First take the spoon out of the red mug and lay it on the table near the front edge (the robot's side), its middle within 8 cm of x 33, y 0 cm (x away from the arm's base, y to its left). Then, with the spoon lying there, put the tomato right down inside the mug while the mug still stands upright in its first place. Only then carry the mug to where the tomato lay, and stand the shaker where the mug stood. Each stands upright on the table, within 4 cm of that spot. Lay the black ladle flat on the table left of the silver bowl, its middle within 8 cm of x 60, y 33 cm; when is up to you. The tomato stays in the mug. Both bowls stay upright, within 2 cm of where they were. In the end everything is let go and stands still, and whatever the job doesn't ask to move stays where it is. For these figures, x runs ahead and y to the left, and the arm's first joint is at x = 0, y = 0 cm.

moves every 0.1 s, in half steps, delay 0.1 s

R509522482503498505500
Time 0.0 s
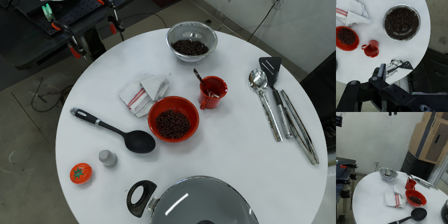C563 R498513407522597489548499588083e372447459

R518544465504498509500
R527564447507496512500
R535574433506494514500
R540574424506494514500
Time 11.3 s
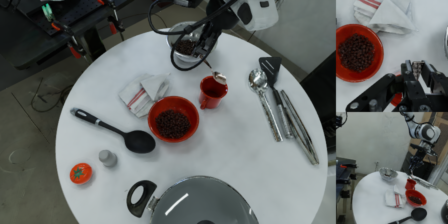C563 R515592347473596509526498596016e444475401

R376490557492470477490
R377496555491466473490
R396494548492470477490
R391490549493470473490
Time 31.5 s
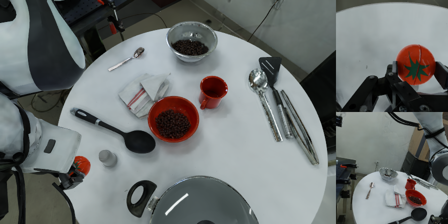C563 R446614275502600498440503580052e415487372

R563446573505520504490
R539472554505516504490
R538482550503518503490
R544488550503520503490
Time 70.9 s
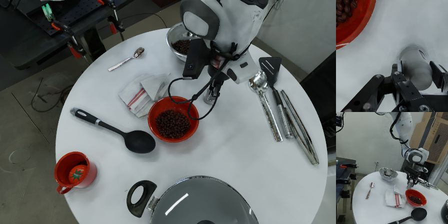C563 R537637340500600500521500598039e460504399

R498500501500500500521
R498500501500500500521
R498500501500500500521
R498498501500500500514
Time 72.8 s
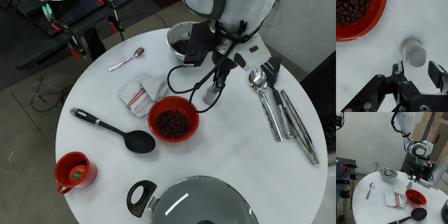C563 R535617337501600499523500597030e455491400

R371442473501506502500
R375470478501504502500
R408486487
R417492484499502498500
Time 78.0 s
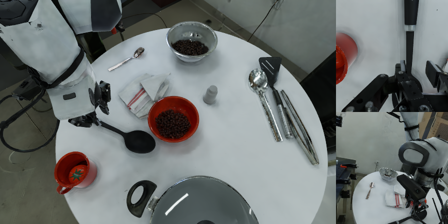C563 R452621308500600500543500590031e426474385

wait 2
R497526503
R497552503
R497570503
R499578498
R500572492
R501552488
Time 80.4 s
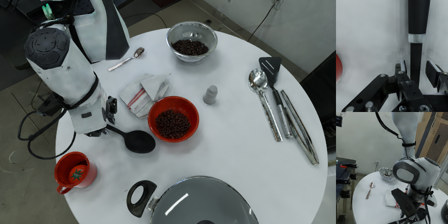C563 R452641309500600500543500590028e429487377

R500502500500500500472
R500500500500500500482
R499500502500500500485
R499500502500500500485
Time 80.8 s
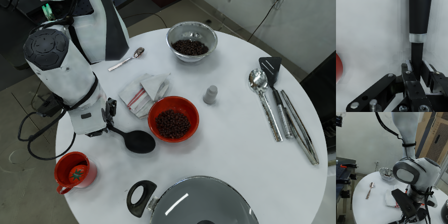C563 R452641308500600500543500590015e428486377

R499500502500500500485
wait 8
R497472497
R493444494
R489398487
R481356485
R482326497
R480358511
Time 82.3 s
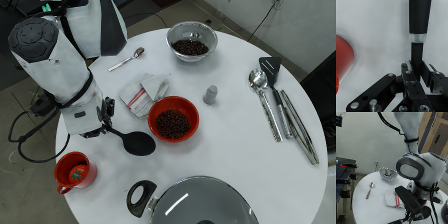C563 R452629303502600498544501590015e426481380

R485354525505498505490
R505364549505498505490
R525362567504498507490
R544382581502502507490
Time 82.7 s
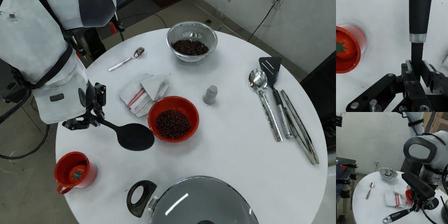C563 R455610305503600499542500591015e423469388

R550406589502502507490
R548430590502504507490
R524454571502504507490
R523466567502504507490
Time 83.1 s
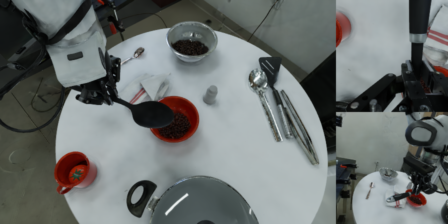C563 R466600315503600499542500591015e423462397

R525474567502504507490
R538474573502506507490
R529476562500504506490
R536476564500504506490
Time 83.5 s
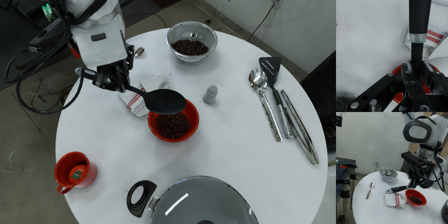C563 R474599323502600500542499591015e425460401

R538478564500504506490
R545478570500504506490
R534478559501504504490
R537480562501504504490
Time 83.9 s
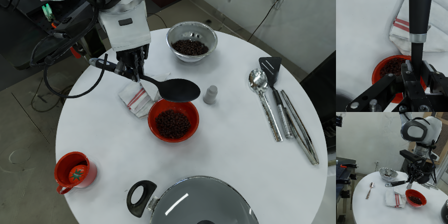C563 R482599331502600500542499591015e428460404

R539480563499504504490
R547480569498504506490
R536480558498504506490
R540480559499504504490
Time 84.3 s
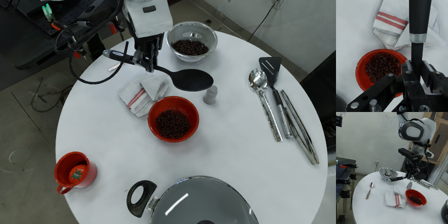C563 R491599340502600501542499591015e430459407

R540480559499504504490
R547480563499506504490
R536480551499504504490
R540480552498504506490
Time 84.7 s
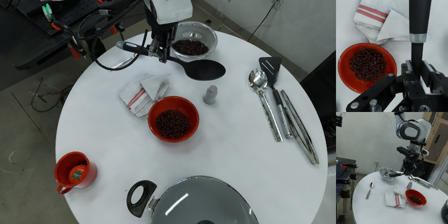C563 R499599348502600501543498590015e432459410

R543478553496504505490
R553478558496504505490
R544480545497504503490
R547480546499504504490
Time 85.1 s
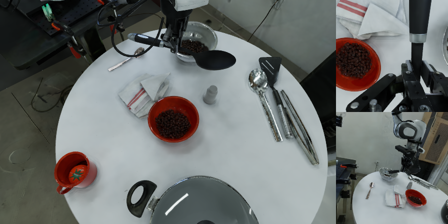C563 R507599357502600501543498590015e434459413

R550482545498504506490
R558484551498506506490
R547488542498504506490
R550492543498504508490
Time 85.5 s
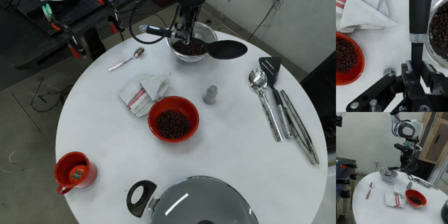C563 R516597365503600501544498590015e437460416

R552496543498504508490
R561496548498504508490
R550496539498504508490
R553496541498504508490
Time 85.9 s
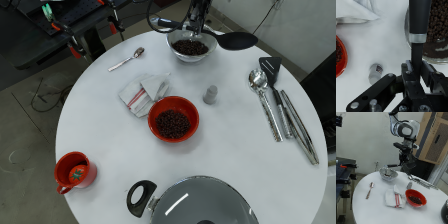C563 R524597373503600501544498590015e440461418

R555494542498504508490
R562494546498504508490
R550494537496504507490
R553494540496504507490
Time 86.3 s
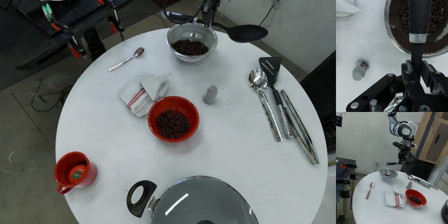C563 R533597381503600502544497590015e443463420

R557496541496504507490
R564496547496506507490
R553496535496504507490
R554496538496504507490
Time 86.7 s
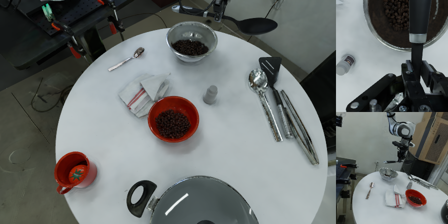C563 R542597389503600502544497590015e447466422

R557496541496504507490
R564494547496504507490
R553494535496504507490
R556496538496504507490
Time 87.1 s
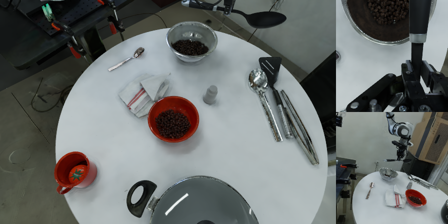C563 R550597397503600502544496590015e451469425

R558496539493506509490
R566496545493506509490
R554496536494504507490e531536507
R556508536494504507490e536544506
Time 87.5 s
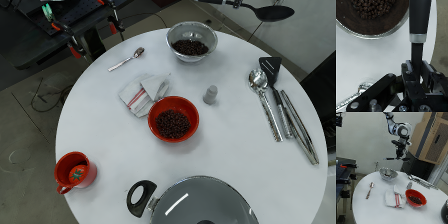C563 R559597405503600502545497589015e456474427

R557522534494504507490
R556528532494506507490
R544552520494504507490
R530572510494504507490
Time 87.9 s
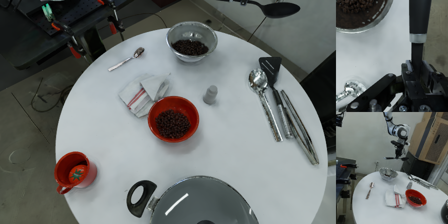C563 R566601412503600503545496589015e460480428

R517570498494504507490
R511578489493504504490
R512580487493504502490
R510566486493504502490
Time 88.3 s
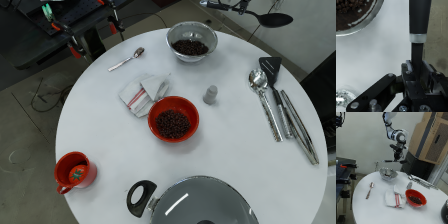C563 R567613414501600503545497589015e465488428

R510570486493504502490
R510574486493504502490
R512564487493504502490
R510564486491502502490
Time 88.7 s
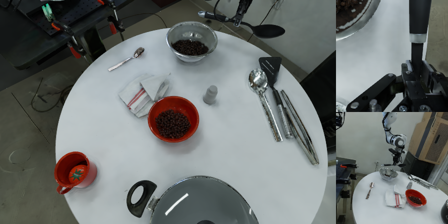C563 R567625414500600503545497589015e468495427

R512558487492502500490
R512550487492502500490
R510536486494502500490
R509528488493502502490
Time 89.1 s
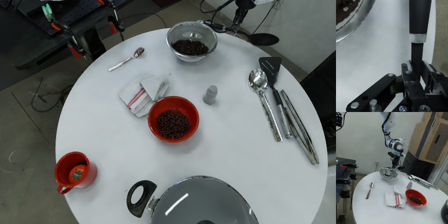C563 R567634414501600503545497589015e470501427

R509522488493502502490
R509518488493502502490
R508516488493502502490
R508514488493502502490
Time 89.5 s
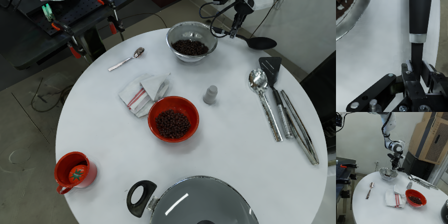C563 R567637413500600503545497589015e471504427

R508514488491502502490
R506516487492502500490
R506514487492502500490
R505510489493502502490
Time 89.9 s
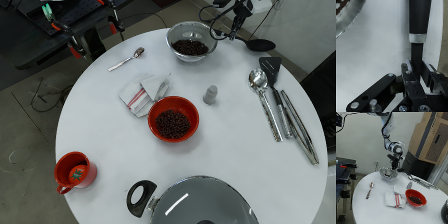C563 R567640413501600503545497589015e471506427

R505504489493502502490
R505500489493502502490
R503500488493502502490
R501500488493502502490
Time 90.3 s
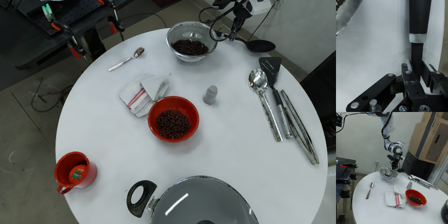C563 R568641413501600503545497589015e472507427

R501500488493502504490
R501500490493502502490
R500500492495502503490
R497500495
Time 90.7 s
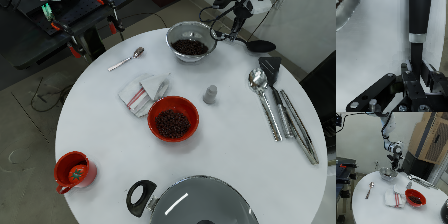C563 R568640412501600501546499589015e472508427

R497500497
R496500499
hold
hold
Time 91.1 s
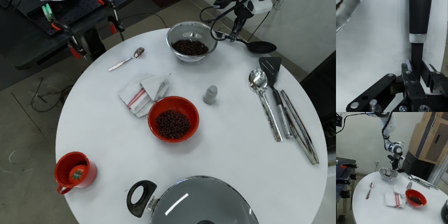C563 R568640412500600500547500588015e472508427

hold
hold
hold
R498500499500500500518
R498500499500500500518
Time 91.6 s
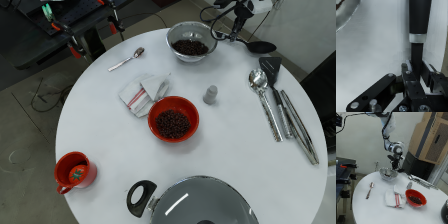C563 R568640412500600500547500589015e472508427

R498500499500500500518
R499500502500500500510
hold
hold
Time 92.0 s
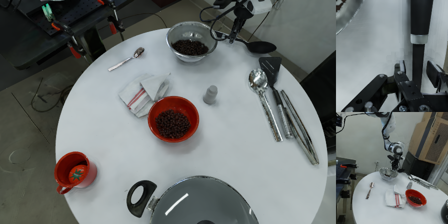C563 R568641412500600500547500588033e472507427

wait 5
R500468500
R500440500
R500396500
R494360500
R485336502501500502540
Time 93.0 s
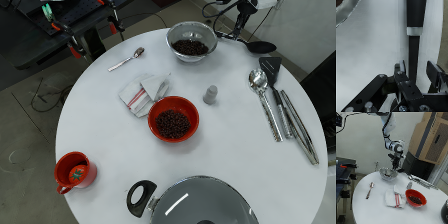C563 R571632411501600499547500588033e470502428

R476326504501500504540
R469340506501500504540
R467360507503500505538
R466396509503500503529
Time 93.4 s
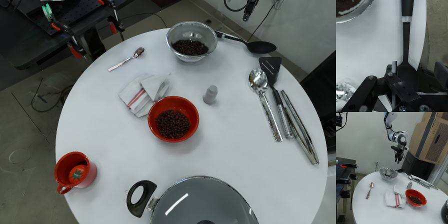C563 R572608411501600499547501588062e466490428

R469424508501500502520
R471458509501500502511
R473480507
R477494508
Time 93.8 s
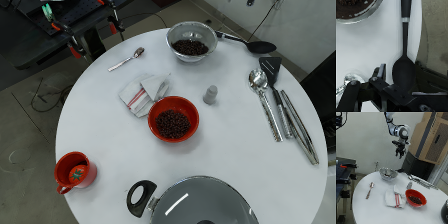C563 R571598411501600499547501588083e463483429

R479498507
R483496508
R486494506
R493492504
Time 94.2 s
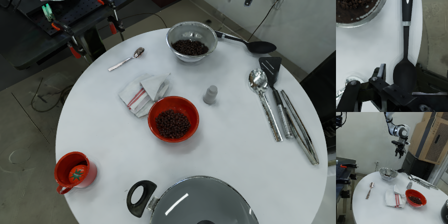C563 R569599412499600499547501588083e462482429

R497494503
hold
hold
R504504501
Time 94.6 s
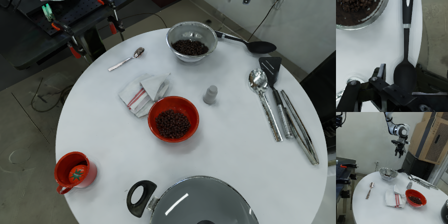C563 R568598412499600499547501588083e461481429

R506504502
R506504502
R506502502
R506502502
R504504501
R504504501
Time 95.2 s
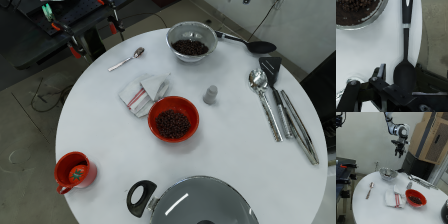C563 R568598412500600499547501588083e461481429

R502504499
R502504499
R502504499
R502504499
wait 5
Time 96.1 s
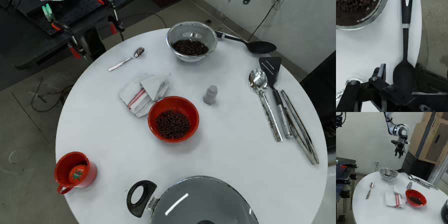C563 R568598412500600499547501588083e461481429

hold
hold
hold
hold
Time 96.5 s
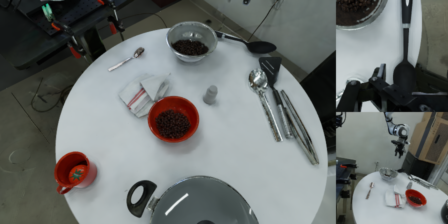C563 R568598412500600499547501588083e461481429

done
